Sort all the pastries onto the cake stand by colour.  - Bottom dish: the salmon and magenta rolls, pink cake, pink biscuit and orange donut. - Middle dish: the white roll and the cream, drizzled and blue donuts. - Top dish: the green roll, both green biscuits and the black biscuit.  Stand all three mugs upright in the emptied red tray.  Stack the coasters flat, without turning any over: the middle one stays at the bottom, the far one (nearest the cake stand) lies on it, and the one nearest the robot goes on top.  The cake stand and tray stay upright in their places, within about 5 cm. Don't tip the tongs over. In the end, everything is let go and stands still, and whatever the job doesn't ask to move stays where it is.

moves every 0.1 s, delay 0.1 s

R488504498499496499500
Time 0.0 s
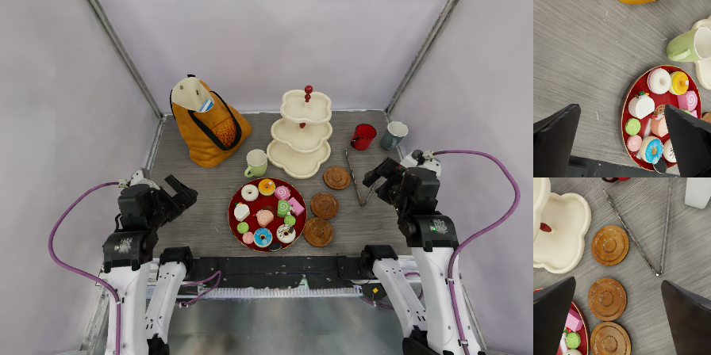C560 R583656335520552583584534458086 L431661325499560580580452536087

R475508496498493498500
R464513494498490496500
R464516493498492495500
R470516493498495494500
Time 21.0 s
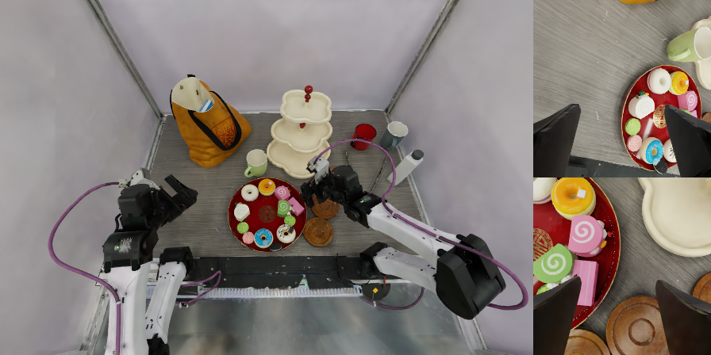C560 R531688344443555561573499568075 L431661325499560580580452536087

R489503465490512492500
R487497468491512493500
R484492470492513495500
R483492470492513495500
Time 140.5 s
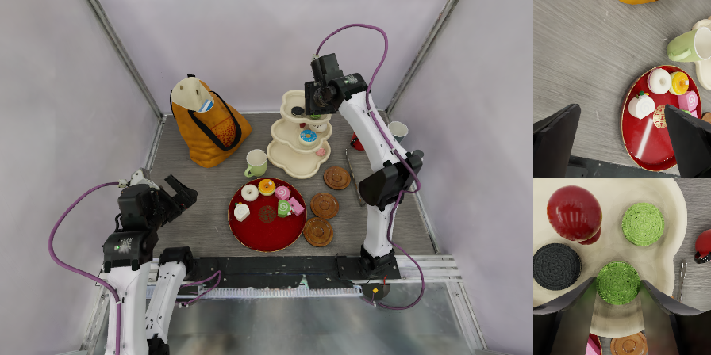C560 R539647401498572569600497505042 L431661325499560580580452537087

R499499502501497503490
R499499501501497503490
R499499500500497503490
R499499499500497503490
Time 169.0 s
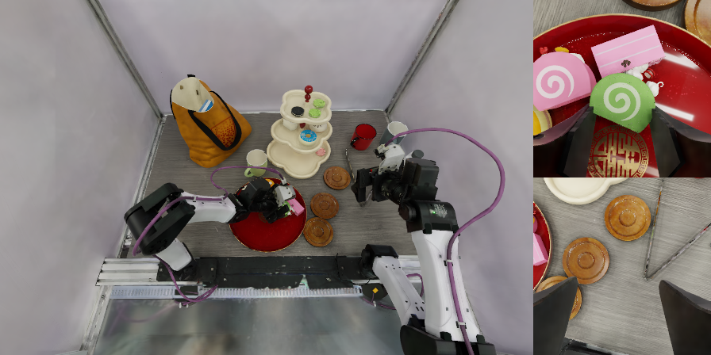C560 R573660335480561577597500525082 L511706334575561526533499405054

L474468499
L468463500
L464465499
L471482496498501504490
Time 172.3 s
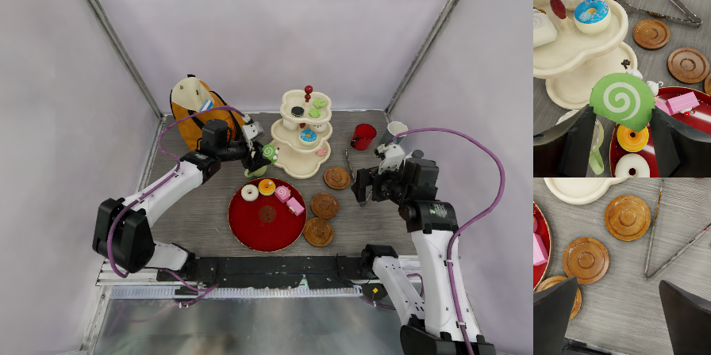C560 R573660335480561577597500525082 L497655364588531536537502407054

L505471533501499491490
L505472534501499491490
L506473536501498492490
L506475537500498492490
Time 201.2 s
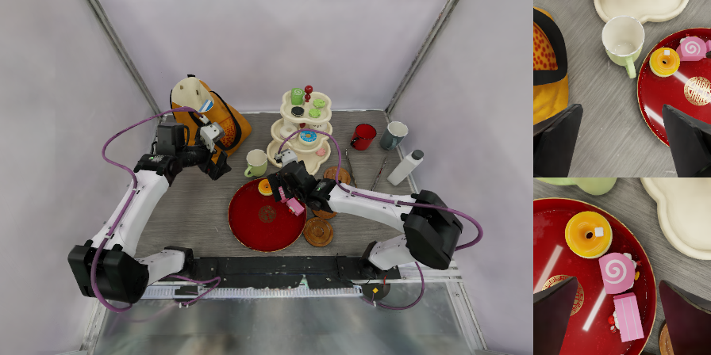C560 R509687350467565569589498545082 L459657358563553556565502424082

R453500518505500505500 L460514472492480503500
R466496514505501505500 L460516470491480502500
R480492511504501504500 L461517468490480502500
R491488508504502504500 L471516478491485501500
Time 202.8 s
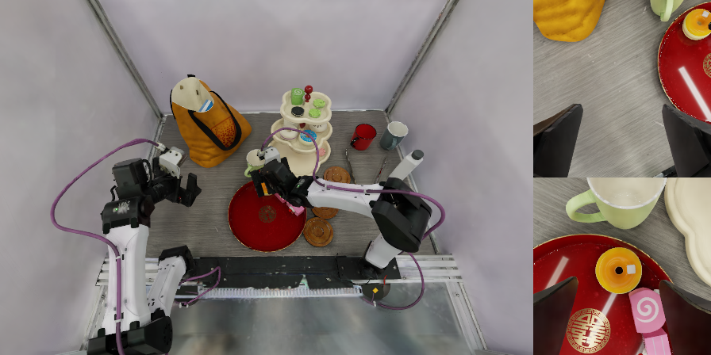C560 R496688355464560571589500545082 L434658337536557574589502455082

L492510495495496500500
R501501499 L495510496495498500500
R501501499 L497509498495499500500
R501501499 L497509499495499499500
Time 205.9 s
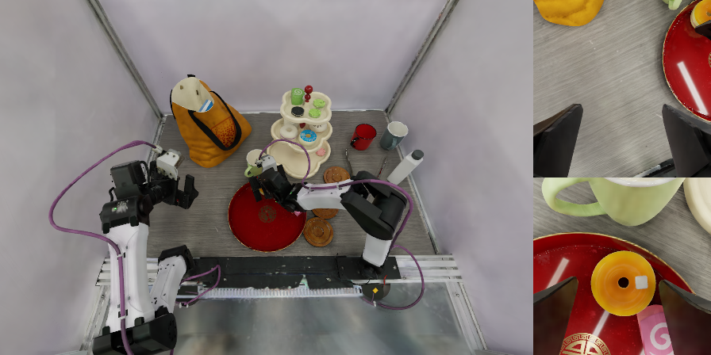C560 R493703358463559572589501545082 L432660335532561572591500459082

R503511501
R503511501
R502507500
R500502500
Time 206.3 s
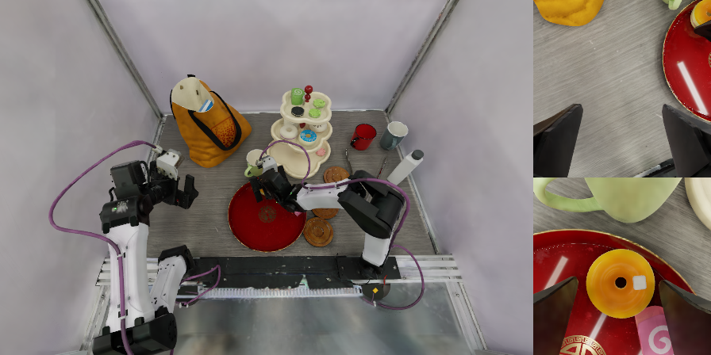C560 R493705358464560571589500545082 L432660335532561572591500459082

hold
hold
hold
R501500500500500500471
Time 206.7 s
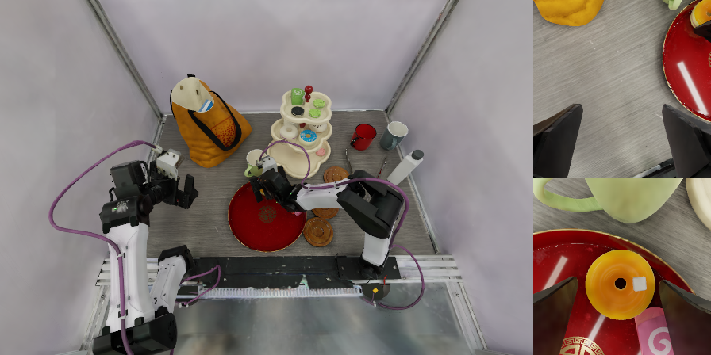C560 R493706358463560571589500546082 L432660335532561572591500459082

R501500500500500500471
R500500500500500500479
R500500500500500500492
R500500500500500500492
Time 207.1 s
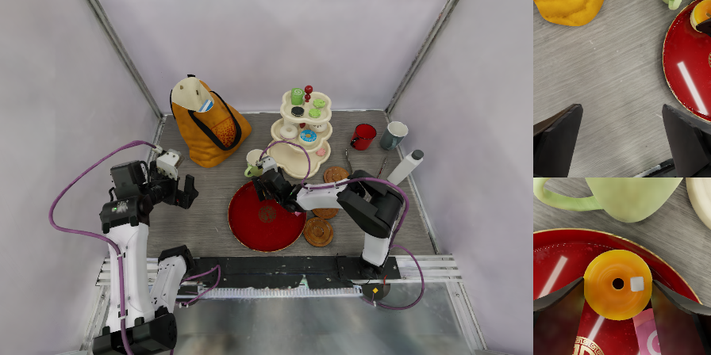C560 R493706358463560571589500546062 L432660335532561572591500459082

R500500500500500500492
R498494499
R497488498
R494478496
R491467494
R489456494
R485446494
R486451497502502503490
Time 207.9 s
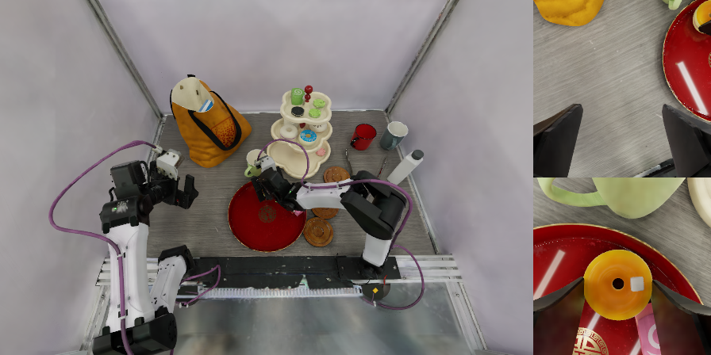C560 R493703356464563569588498547062 L432660335532561572591500459082

R492463500502503503490
R497476501501503502490
R499483501501503502490
R497481502502503503490
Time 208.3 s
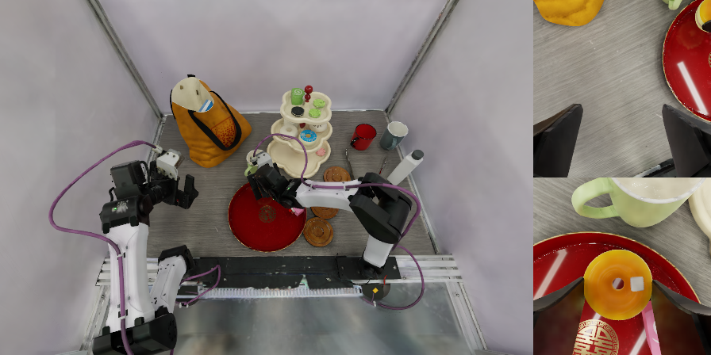C560 R491697355464563568588498548062 L432660335532561572591500459082

R496479503503503504490
R495479504503503504490
R495480503503502504490
R496487502502501503490
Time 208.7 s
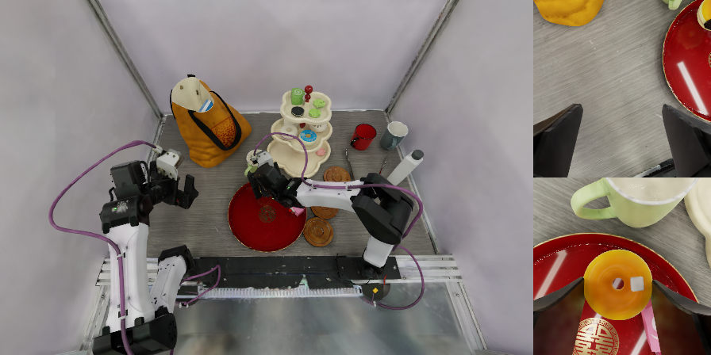C560 R491694356464562570589499546062 L432660335532561572591500459082

R499497500
R501504499
R501505499
R501505499
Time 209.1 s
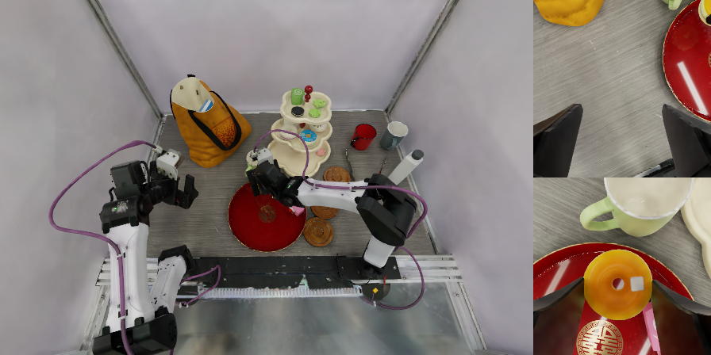C560 R490691356463560571589501545062 L432660335532561572591500459082

R501505499
R501505499
R501505499
R501505499
R501505499
R501504499
R512500502502497500490
R523495504504495501490
R534489506507493502490
R538478510509491505490
R535470514513490509490
R533472514515489511490
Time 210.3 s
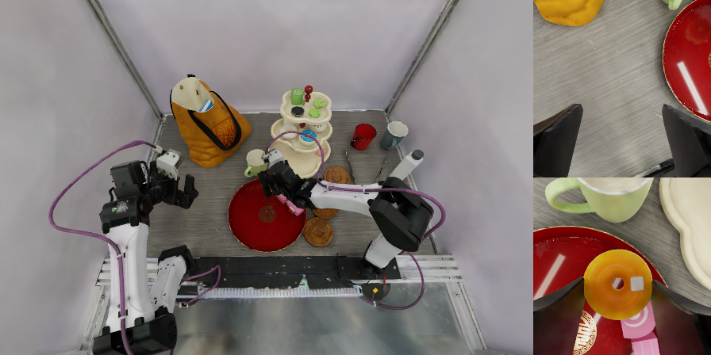C560 R501691357462559571588499548062 L432660335532561572591500459082

R533481514516490511490
R532485514517490511490
R530487516519492512490
R529486517521493513490
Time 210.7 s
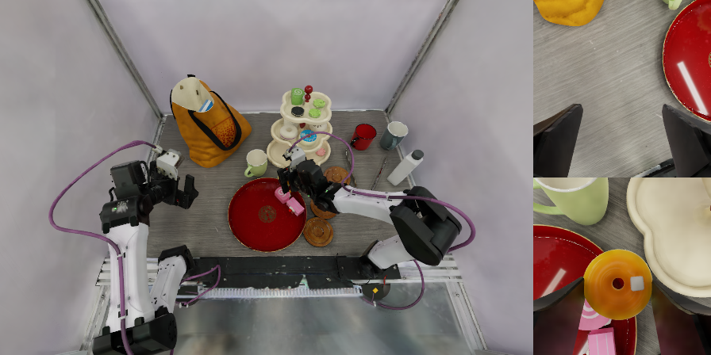C560 R515690361455548575586500551062 L432660335532561572591500459082

R528485518523494514490
R528484519524494514490
R528484520523493513490
R528487520521491511490
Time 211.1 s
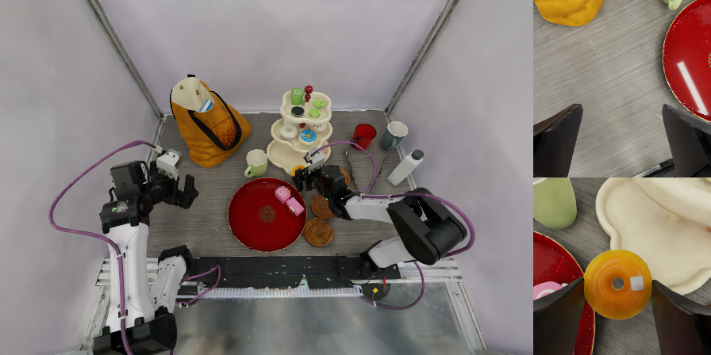C560 R528692365452533581586502550062 L432660335532561572591500459082

R528487518518489508490
R528485516517487507490
R527486514514485504490
R527490512510483502490
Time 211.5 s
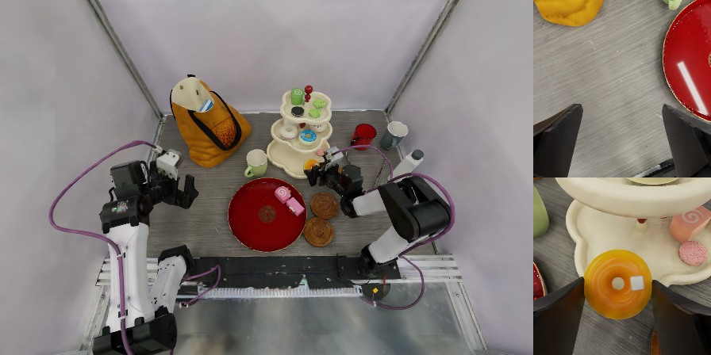C560 R541692373449520584586503552062 L432660335532561572591500459082

R524495513507481500490
R521494519506480499490
R505497523506482499490
R492503522504484499490
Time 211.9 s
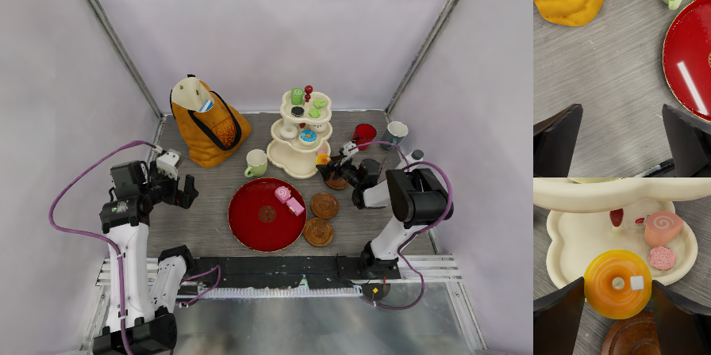C560 R553692379442516580581502559062 L432660335532561572591500459082

R480508516502488499490
R477508514501491499490
R478505513502493499490
R481503515502495499490
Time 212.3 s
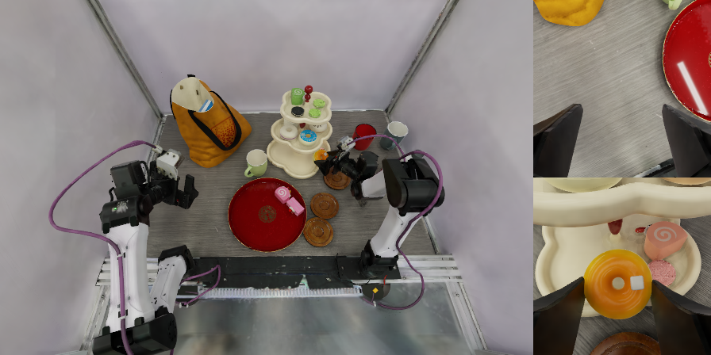C560 R550694385435515574575502566062 L432660335532561572591500459082

R485505516502497499490
R486507515
R490505511
R492506510
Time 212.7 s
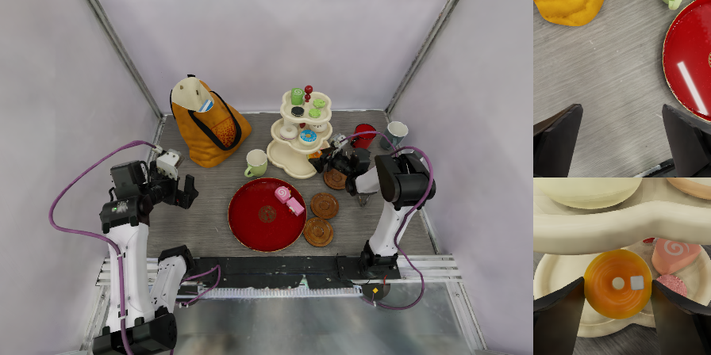C560 R545696389432515572573502568062 L432660335532561572591500459082

R494505510
R494505511
R495503509503499500490
R495500508504499501490
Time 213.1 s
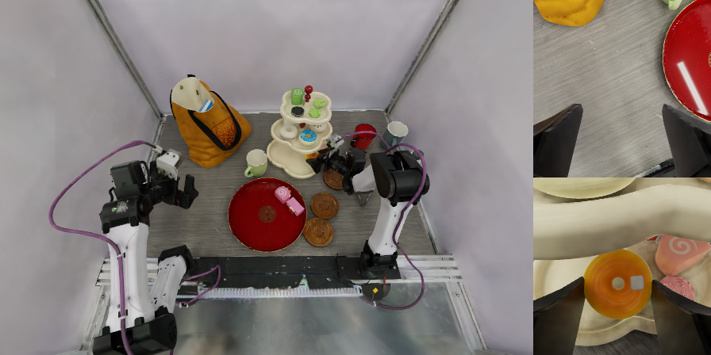C560 R543700390433517572573503568062 L432660335532561572591500459082

R496499508505499501490
R495500508505499501490
R495502508504499500490
R496499507504499501490
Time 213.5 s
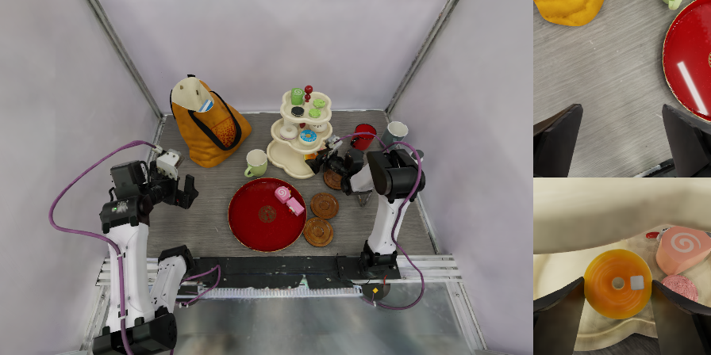C560 R542702391433517572574502568062 L432660335532561572591500459082

R497496506504499501490
R497494505504499501490
R498494505504499501490
R498494504504499501490
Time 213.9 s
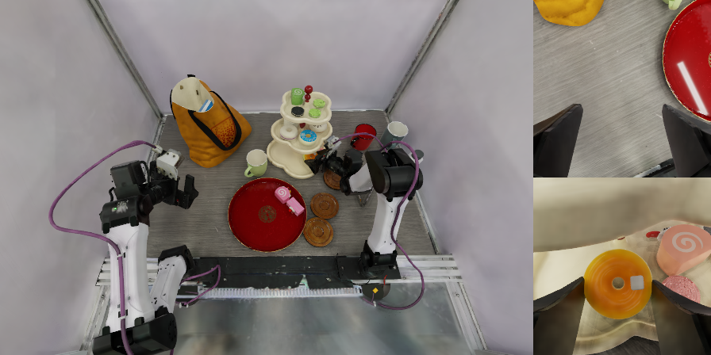C560 R542703392433517572574502568062 L432660335532561572591500459082

R497494504504499501490
R497495503503499501490
R498497502
R498498501
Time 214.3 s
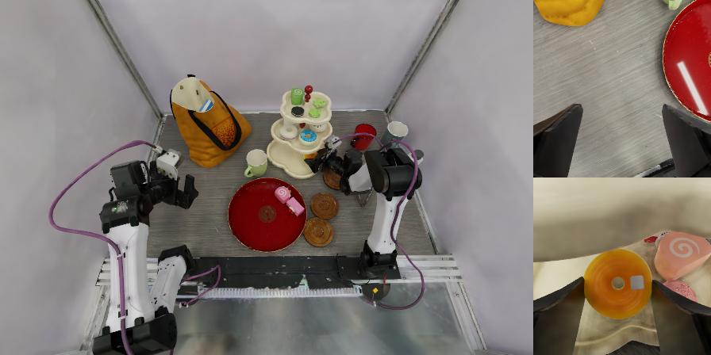C560 R542702393433515573574500568062 L432660335532561572591500459082

hold
hold
hold
hold
R500501499499499500521
